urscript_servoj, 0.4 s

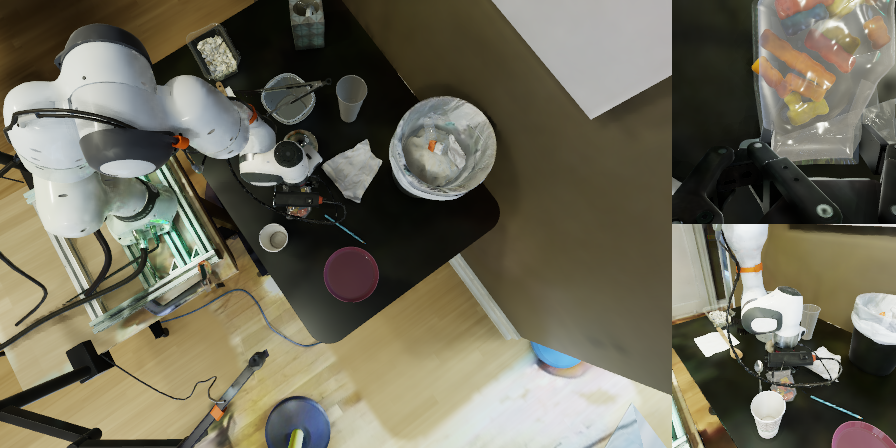R joints -18 34 0 -139 10 173 -86, 428 -151 8, 0 2 -100, -84 54 2, 67. Camera 383 -440 1104, 8 10 -99, 86 -52 2
servoj([-0.3151, 0.6014, -0.0034, -2.4324, 0.1727, 3.0225, -1.4946])
rq_move(61)

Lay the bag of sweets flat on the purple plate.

servoj([-0.2993, 0.5181, -0.0196, -2.4689, 0.1675, 2.9741, -1.4868])
rq_move(178)
